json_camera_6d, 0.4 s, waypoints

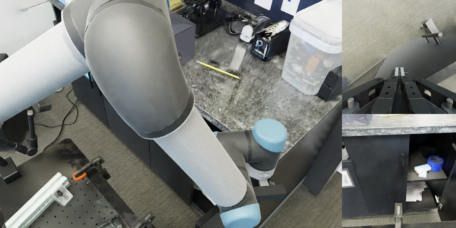R 221 244 918, 0 70 71, -100 7 -6, 1. Camera 1179, 0 -68 -74
{"arm": {"position": [0.221, 0.244, 0.918], "rotation": [0.092, 0.711, -0.697, -0.996, 0.067, -0.064], "gripper": 0.001}}

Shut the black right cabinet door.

{"arm": {"position": [0.219, 0.247, 0.922], "rotation": [0.094, 0.707, -0.700, -0.996, 0.063, -0.070], "gripper": 0.000}}
